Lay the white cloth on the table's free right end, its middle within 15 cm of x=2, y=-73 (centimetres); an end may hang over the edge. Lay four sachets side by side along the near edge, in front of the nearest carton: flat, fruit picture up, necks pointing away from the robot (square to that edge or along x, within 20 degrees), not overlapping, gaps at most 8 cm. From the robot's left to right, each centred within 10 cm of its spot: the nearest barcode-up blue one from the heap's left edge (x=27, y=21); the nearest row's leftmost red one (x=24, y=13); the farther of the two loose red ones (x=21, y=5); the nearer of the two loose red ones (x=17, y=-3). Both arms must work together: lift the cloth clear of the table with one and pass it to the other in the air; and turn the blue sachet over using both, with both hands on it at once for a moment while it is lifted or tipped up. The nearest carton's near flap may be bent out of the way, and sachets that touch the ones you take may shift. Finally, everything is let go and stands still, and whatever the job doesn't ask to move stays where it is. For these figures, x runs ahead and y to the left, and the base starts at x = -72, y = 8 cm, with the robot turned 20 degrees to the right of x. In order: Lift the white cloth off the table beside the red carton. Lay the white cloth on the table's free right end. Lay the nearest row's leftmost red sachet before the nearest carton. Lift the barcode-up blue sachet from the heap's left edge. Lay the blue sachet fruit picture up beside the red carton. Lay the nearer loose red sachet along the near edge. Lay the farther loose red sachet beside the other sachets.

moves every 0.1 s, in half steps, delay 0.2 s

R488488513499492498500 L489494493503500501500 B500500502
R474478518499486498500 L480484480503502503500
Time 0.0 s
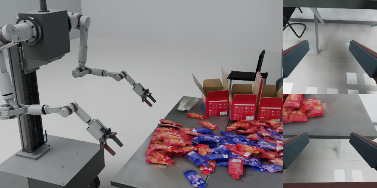C520 R473705597571565474464502407079e331669643 L523722793570567475466500406079e386672849 E500543

R448454540501470496500 L457470462508502510500
R429434562500456494500 L439458448511502513500
R418428563500452494500 L427448433512504515500
R415424566499450492500 L420444431515504518500
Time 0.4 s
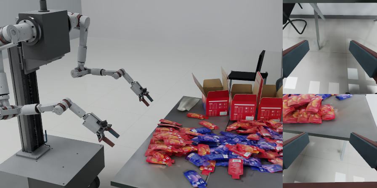C520 R466693609579561493488505401079e321667635 L514718789564574481466505406079e385672843 E500543

R413422567499448492500 L420440429514504516500
R415424566499448492500 L420442429512504517500
R417422566501448491500 L418442430513504519500e535494443
R420424569502448493500 L419440429514504516500e548490449
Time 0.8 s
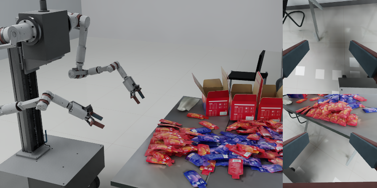C520 R448674628579555528531505405079e304661621 L496708777552585490462512408079e387672829 E500543

R420424569502448493500 L421440433516506515500
R422420568501450491500 L421444433515504518500
R425422565499452492500 L428448434512504517500e547478434
R430426565501454491500 L434450439509504514500e553478451
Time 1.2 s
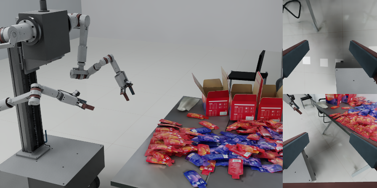C520 R428658646563550560567504426079e300655611 L478697764538592502458519411079e394669816 E500543

R452448545500470494500 L458462460507504508500
R473468525499484498500 L475476471504502505500
R489488506500492500500 L488488483e522494496
R502500495 L497494491e521500512
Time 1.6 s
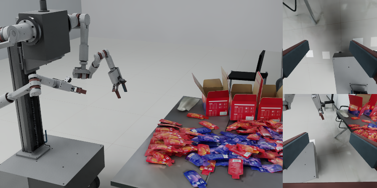C520 R416645658548546575584500446079e303653606 L467690756530595508455522414079e401666807 E500543

R504504492 L501494496
R502506493 L501494496
R502504493 L498496494
R504504492 L498496494
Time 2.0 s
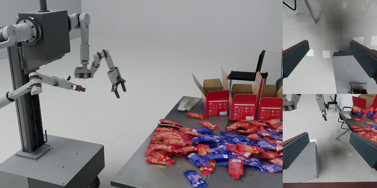C520 R416644658547546576585500448079e304652606 L467690755530595508454522414079e403665807 E500543

R502504495 L499498496
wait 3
B505500501
B510501502
B515501503
B518501503
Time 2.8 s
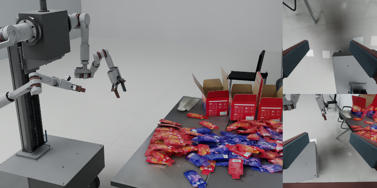C520 R416644658547546575585500447079e305652605 L467690755530595507454521414079e404665806 E500543

B519501503
B519501503
B519502503
B519502503
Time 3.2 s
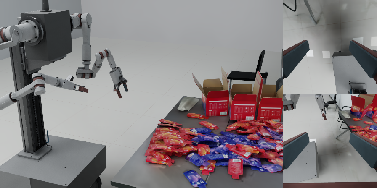C520 R421644656546546575585500448079e310652604 L471690754530595508455521413079e408665805 E500543

B519502503
B519502503
B519502503
B519502503
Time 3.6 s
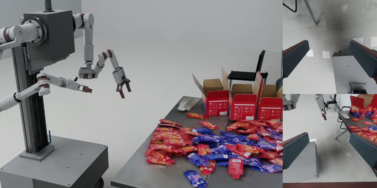C520 R426644655546546576586500448079e315652602 L476690753530595508455521413079e412665804 E500543

B518502503
B518502504
B518502504
B519502503
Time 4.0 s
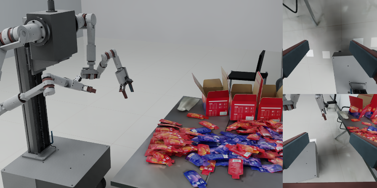C520 R432644655545546576586500449079e321652600 L481690753530595508456521413079e416665803 E500543

B519502503
B519502503
B519502503
B519502503
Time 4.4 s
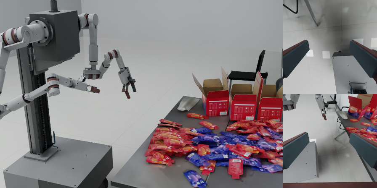C520 R437644654545546576586500449079e326652599 L485690752530595508456521413079e421665802 E500543

B519502503
B519502503
B519502504
B519502503
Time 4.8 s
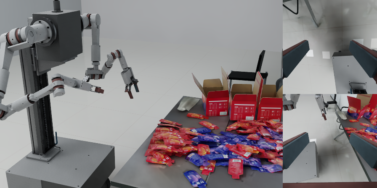C520 R442644653545546577587500450079e332652597 L490690752530595508457521412079e425665801 E500543

B519502503
B519502503
B519502504
B519502504
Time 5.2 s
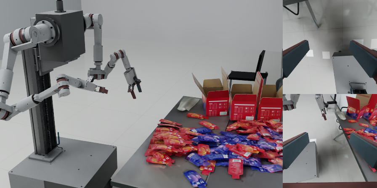C520 R448644652544546577587500450079e338652596 L495690751530595509458521412079e429665800 E500543

B519502503
B519502503
B519502503
B519502503
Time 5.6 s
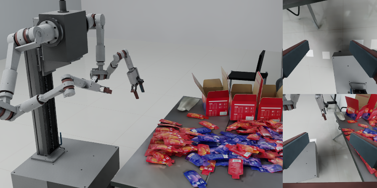C520 R453644651544546577587500451079e343652595 L499690751530595509458521412079e434665800 E500543

B519502503
B519502503
B518502503
B518502504
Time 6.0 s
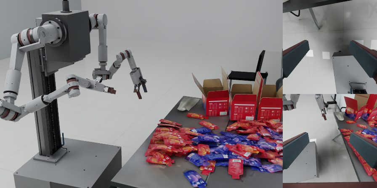C520 R458644651543546577587500451079e349652593 L504690751530595509459521411079e438665799 E500543

B518502504
B519502503
B519502503
B519502503
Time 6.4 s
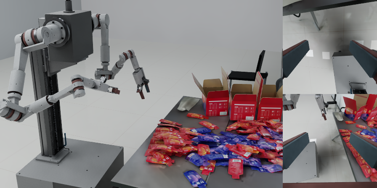C520 R463644650543546578588500452079e355652592 L508690750530595509459521411079e442665798 E500543

B519502503
B519502503
B519502503
B519502503
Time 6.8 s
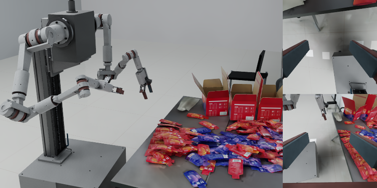C520 R468644650542546578588500453079e360652591 L513690750530595509460521411079e446665797 E500543

B519502503
B519502503
B519502504
B519502504
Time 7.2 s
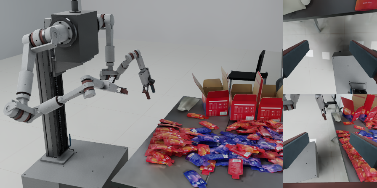C520 R474644649542546578588500453079e366652589 L518690750530595509460521411079e451665797 E500543

B519502504
B519501503
B519501503
B519502503
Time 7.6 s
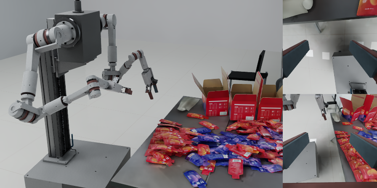C520 R479644649541546579589500454079e372652588 L523690749530595510461521410079e456665796 E500543

B519502503
B519502503
B519502503
B519502503
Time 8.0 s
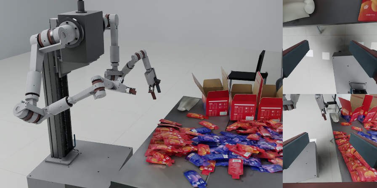C520 R485644648541546579589500454079e377652587 L527690749530595510462521410079e460665795 E500543

B519502503
B518502503
B518502504
B518502504
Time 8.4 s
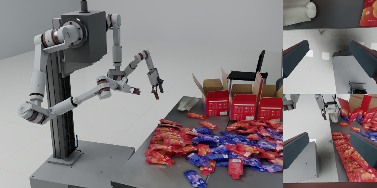C520 R490644647540546579589500455079e383652586 L532690749529595510462521410079e464665794 E500543

B519502503
B519502503
B519502503
B519502503
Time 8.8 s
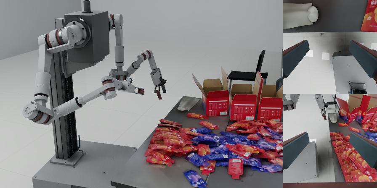C520 R495644647540546579590500455079e389652585 L536690749529595510463521410079e469665794 E500543

B519502503
B519502503
B519502503
B519502504
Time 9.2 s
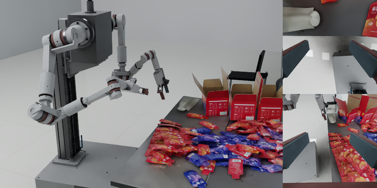C520 R500644647539546579590500456079e394652583 L541690749529595510463521409079e473665793 E500543

B519502504
B514501503
B509501501
hold
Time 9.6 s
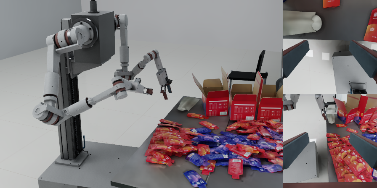C520 R506644646539546580590500457079e399652583 L546690748529595511464521409079e477665793 E500543

hold
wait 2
L507506504502500500500
L517510510503502497500
L534522521509504496500e539500544
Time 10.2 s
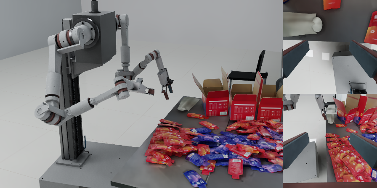C520 R507644646538546580590500457079e401652582 L547690748529595511464522409079e480665794 E500543

L546534530513504495500e552498553
L558538537517506492500
L560542537517506492500
L558540535517506492500
